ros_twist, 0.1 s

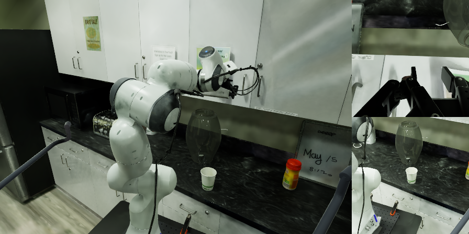R 577 -177 530, 69 -18 -70, 20 98 -5, 44. Camera -542 -394 841, 84 40 -36, 43 -90 0

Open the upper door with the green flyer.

twist: {linear: {x: 0.002, y: -0.176, z: 0.156}, angular: {x: 0.04, y: -0.30, z: 0.03}}
gripper: {position: 0.044}
